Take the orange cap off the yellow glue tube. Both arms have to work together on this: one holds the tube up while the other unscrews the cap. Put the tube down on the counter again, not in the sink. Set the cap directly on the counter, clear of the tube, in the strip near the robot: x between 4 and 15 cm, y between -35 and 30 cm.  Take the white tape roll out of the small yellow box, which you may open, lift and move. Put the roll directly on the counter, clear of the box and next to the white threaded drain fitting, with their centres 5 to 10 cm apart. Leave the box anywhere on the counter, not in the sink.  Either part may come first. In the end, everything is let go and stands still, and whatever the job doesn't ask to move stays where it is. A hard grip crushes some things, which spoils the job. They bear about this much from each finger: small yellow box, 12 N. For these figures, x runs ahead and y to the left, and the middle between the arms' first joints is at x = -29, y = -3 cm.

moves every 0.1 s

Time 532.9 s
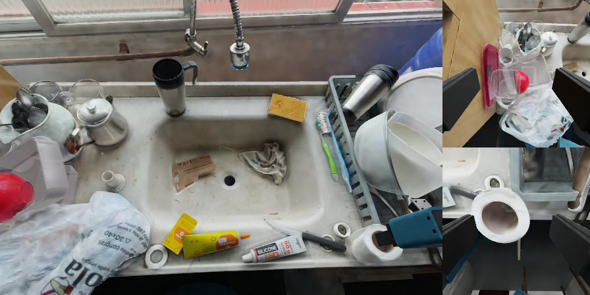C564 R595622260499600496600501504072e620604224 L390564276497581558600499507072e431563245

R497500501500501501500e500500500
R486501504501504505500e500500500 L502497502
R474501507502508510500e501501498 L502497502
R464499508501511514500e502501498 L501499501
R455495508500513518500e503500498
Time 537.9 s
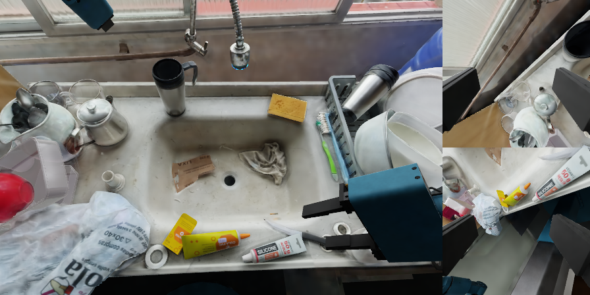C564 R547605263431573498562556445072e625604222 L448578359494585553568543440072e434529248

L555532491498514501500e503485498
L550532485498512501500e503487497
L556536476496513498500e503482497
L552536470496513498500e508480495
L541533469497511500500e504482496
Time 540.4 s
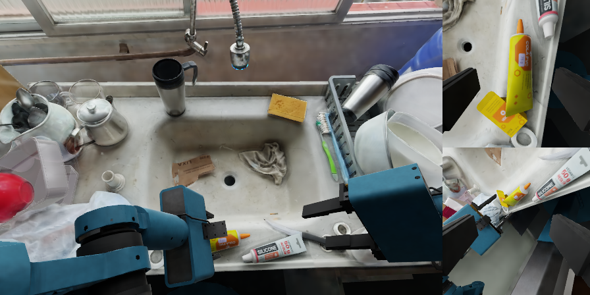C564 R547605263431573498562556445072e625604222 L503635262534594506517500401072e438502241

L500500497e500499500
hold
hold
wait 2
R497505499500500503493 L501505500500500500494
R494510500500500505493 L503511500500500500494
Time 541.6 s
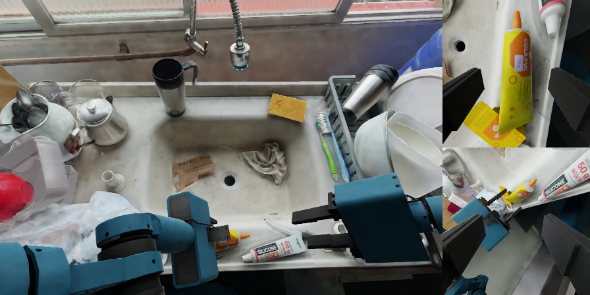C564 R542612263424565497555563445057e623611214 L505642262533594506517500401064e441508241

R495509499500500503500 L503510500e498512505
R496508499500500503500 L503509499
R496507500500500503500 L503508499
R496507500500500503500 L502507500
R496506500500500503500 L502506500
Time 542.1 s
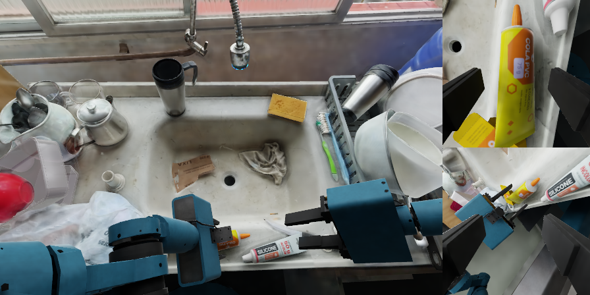C564 R540615263420560497551566445056e622614209 L506646262533594506517500401064e441513242

R497505499 L502506500
R497504499500500502500 L502505500
R498504500 L501504500
R498504500499500501493 L501504500e495506504
R498503500500500502493 L501504500e494507505
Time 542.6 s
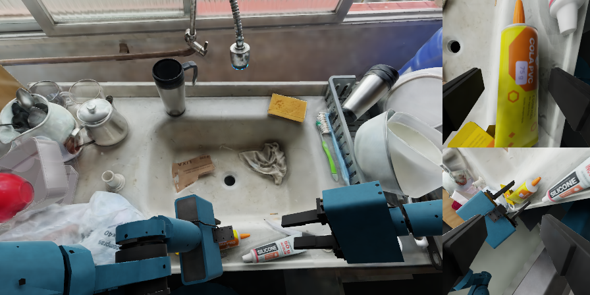C564 R539618263419558497549567444052e621616207 L507649262533594506517500401064e441515243

R498503500 L501503499
R498503499 L501503499
R499502500500500501500 L501503500
R499502500 L501503500
R499503500500500501500 L500502500
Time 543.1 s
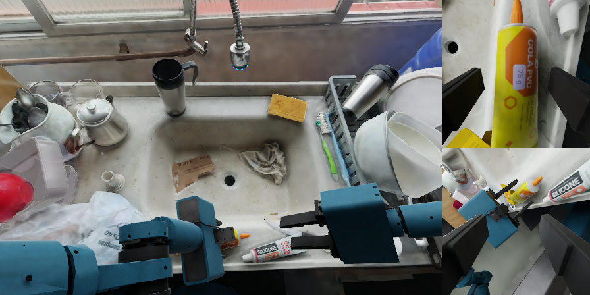C564 R538619263417556497548568445050e620617205 L508650262534594506517500401064e441517244

R499502500 L500502500e494505504
R499502500500500501500 L501502500e493506505
R498502500 L501503499
R498502500500500501500 L501502500
R499502500 L500502500
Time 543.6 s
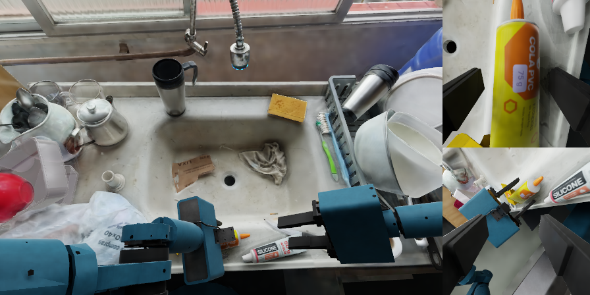C564 R538620263416555497547569445050e620617204 L508651262533594506517500401064e439520245

R499502500499500501500 L500502500
R499502500 L501503500
R499502500500500501500 L501502500e493507505
L500502500e490507506
hold
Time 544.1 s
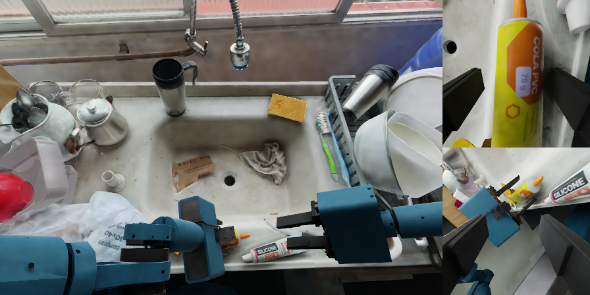C564 R537621263416554497546569444050e619618203 L508652263533594506517500401064e437522246

hold
hold
hold
R500500500480512500500 L500500499500500500492
R500500500461525500500 L501500497500500500492
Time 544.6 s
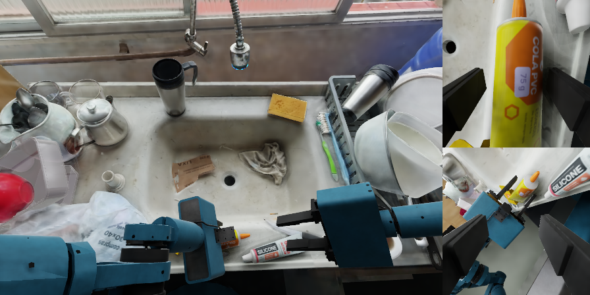C564 R537621263416554497537554425050e619618203 L508652262533594506517500401059e437522246

R499500500456528500500 L500500499500500500483
R499500500456527501500 L500500499500500500483e491506505
R500500500461524501500 L500494500500500499483e488501506
R500500500466521500500 L501488499500500497483
R500500500472518500500 L500488499500500498483
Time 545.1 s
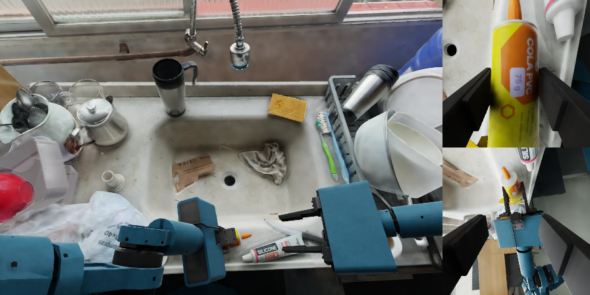C564 R537621263415553497494484401050e615619203 L509649262536593506517499402040e434521247

R499500500472518500500 L501488500501501497483e490493503
R500500500468520500500 L505487500501501494492e490493504
R500500500472517500500 L504489500500501495492
R499500500472517500500 L506491501500502494492
R499500500469520500500 L511491500500502491490
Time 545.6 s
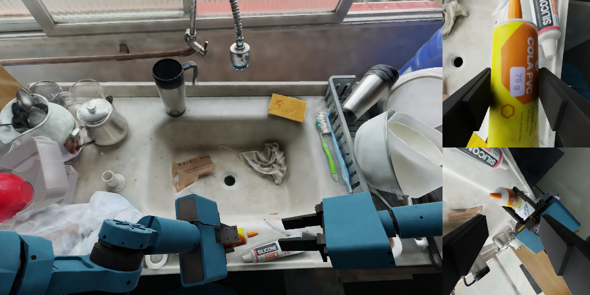C564 R537621262416553497461435434050e613620203 L512643262546589505515498401040e432517248

R500500500472518500500 L508494500501502492490e542475474
R500500500472518500500 L510495500502502491490e541481476
R500500500469519500500 L510495505503502491490
R500499500471518500500 L512496500500502490490
R499499500471518500500 L511497499500502490490
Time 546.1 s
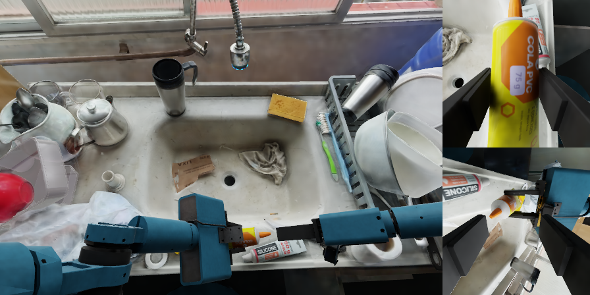C564 R537621262416554497446416496050e609621203 L519640262562579505510499400040e441513243

R499500500470519500500 L512497499501503490490e480518514
R500500500472518501500 L511498500501502491490e473521518
R500500500474516501500 L512495500499501491490
R500500500475515500500 L510494499499502493490
R500500500477514500500 L508494499500501493490
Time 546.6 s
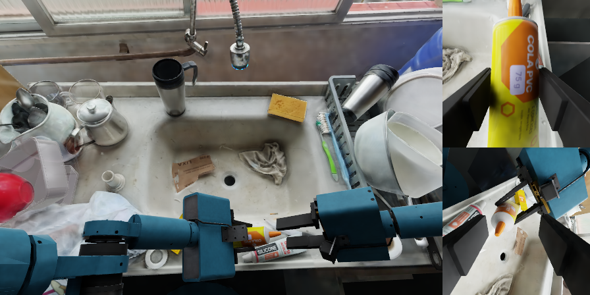C564 R537621262416553497454430554050e606622203 L524637262573568504505499400040e431521249

R499500500480513500500 L507495499500501494490
R499500500490507500500 L504498499e482513508
R500500500491506500500 L501497500e481510508
R501500500486509500500 L502493500499500498490
R500499500485509500500 L502493500
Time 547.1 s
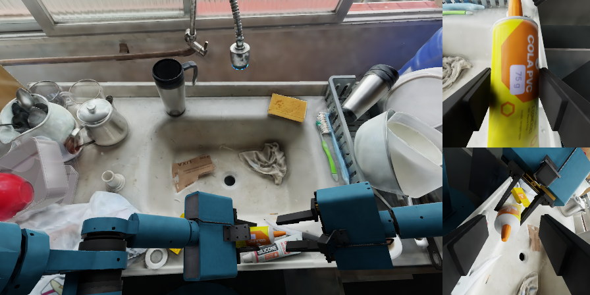C564 R537621262416554497465448578050e604622203 L526635262576565503504499400040e425525251

R499500500487508500500 L501495500
R500500500488507500500 L502495499500500499490
R500500500489507500500 L501495499e491503503
R500500500491506500500 L501496500e489505504
R500500500495503500500 L501497500
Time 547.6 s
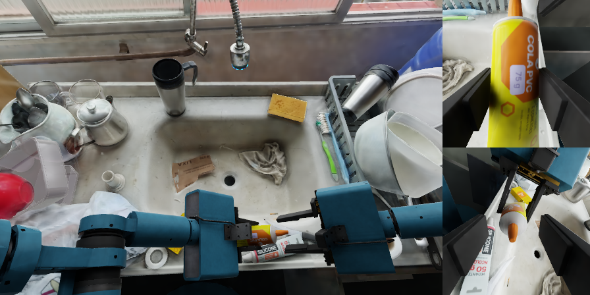C564 R537621262416554497475465590050e602622203 L526633262577564503504499400040e421525252

R500500500490506500500 L501497499
R500500500484510500500 L500497499
R499500500485509500500 L500497500
R499500500487508500500 L500497500e494503502
R500500500487508500500 L500497499e494503502
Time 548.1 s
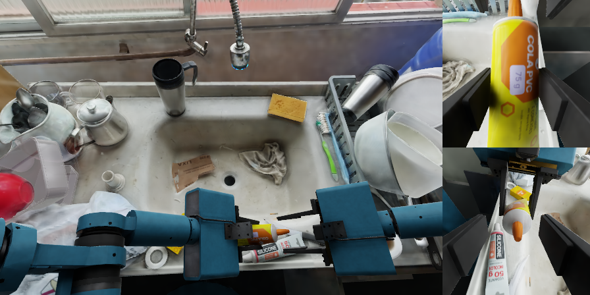C564 R537621262416554496490490599050e601622203 L526631263577564503504500400040e420525252

R500500500487508500500 L501497499
R500499500492506500500
R500499500497502500500 L500498500
L500498500
L500498499
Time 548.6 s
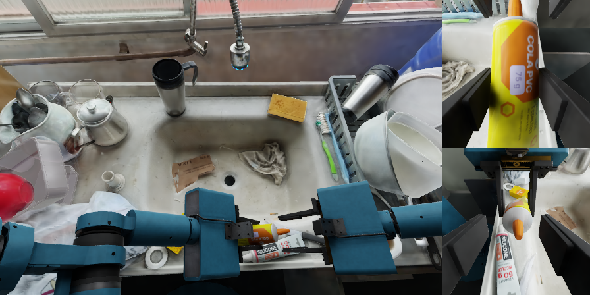C564 R537621262416554497496500600050e600622204 L526631263577564503504499400040e419525253

L500497499
L501497500e496502501
L501498500e495503501
L500497499
L500498499
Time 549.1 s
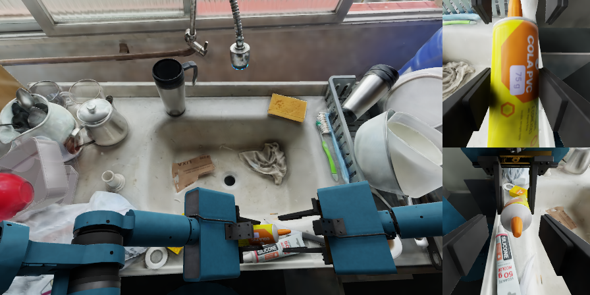C564 R537621262416554497496500600050e600622204 L526630262577564503504499400040e418525253

hold
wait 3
R499500501500500500493
R499500502500500500493
R499500502500500500489
R499500502500500500491
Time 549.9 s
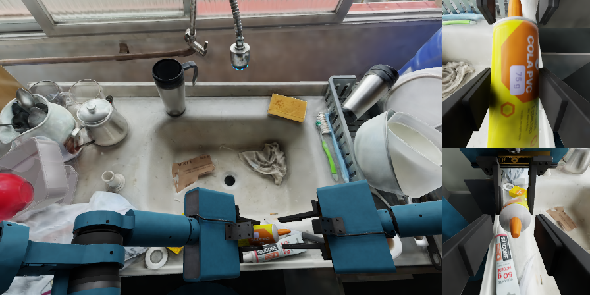C564 R537621263416554496496500600039e599622204 L526629262577564503504499400040e418525253

R499500501501500500495
R500500501501500500485
R500500500500500500493
R499500500500500500485
R500500500500500500485
